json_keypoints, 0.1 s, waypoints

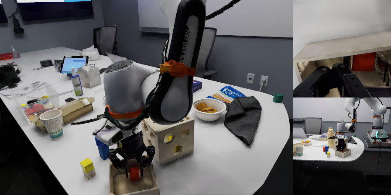R 439 314 28, 0 0 -100, -69 -73 0, 42. Camera 78 555 481, 68 -60 -42, -69 -72 -8
{"arm": {"points": [439.0, 314.8, 148.0, 460.5, 336.7, 27.9, 418.0, 291.7, 28.0]}}

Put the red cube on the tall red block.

{"arm": {"points": [439.5, 314.7, 148.1, 447.0, 321.3, 28.0, 432.4, 305.8, 28.2]}}
